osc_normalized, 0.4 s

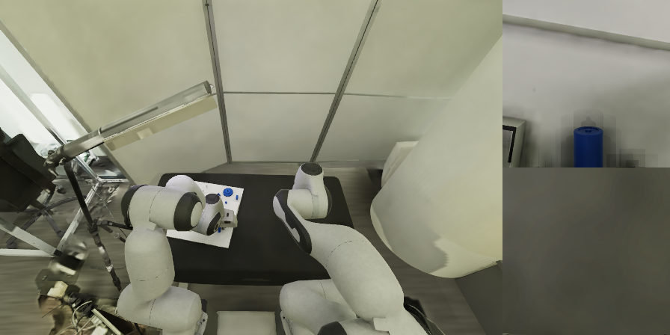R 332 -240 307, 1 0 -100, 2 -100 0, 78. L 401 132 22, -2 0 -100, -4 -100 0, 29. Camera -121 -32 1116, 66 -2 -75, -3 -100 0

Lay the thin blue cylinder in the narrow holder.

[0.000, 0.000, 0.000, 0.000, 0.000, 0.000, -1.00, 0.000, 0.000, 0.000, 0.000, 0.000, 0.000, 0.27]
